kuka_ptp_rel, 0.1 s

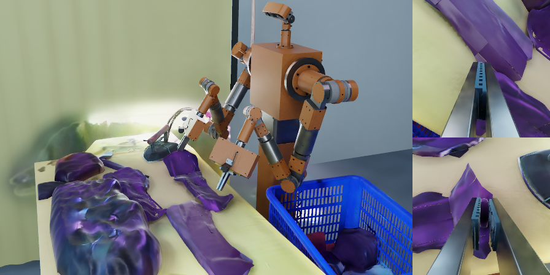R joints 124 -96 -116 -120 -10 128 30, 388 -172 102, 50 -9 -86, -19 -98 -1, 8. L joints -92 -108 141 -138 49 126 -56, 374 259 106, 50 13 -86, 62 -74 25, 0. Camera 942 1678 850, -32 -88 -34, -94 34 0

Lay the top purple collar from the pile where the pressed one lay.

R: PTP_REL {A1 -2.13, A2 1.04, A3 -0.52, A4 0.05, A5 0.16, A6 -2.28, A7 0.86}
R: GRIP(0.0)
L: PTP_REL {A1 2.26, A2 1.16, A3 -0.20, A4 0.23, A5 -0.47, A6 -2.89, A7 -1.18}
